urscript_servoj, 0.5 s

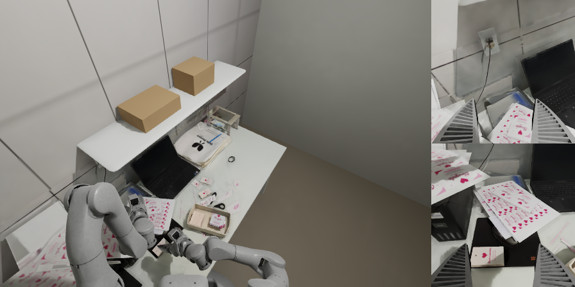R joints -21 -35 -65 -140 84 -54 -59, 349 159 135, 46 57 -68, 77 -63 -1, 114. L joints -96 10 170 -163 -164 -74 57, 469 353 328, 70 52 -49, 49 -85 -20, 99. Camera -63 -61 1311, 70 -3 -72, -1 -100 3
servoj([-0.3674, -0.6030, -1.1432, -2.4377, 1.4706, -0.9354, -1.0378]) # right
rq_move(13) # right
servoj([-1.6745, 0.1668, 2.9651, -2.8485, -2.8675, -1.2997, 0.9880]) # left
rq_move(44) # left

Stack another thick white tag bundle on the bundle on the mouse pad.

servoj([-0.3199, -0.6445, -1.0156, -2.3348, 1.5717, -1.0003, -0.9744]) # right
rq_move(9) # right
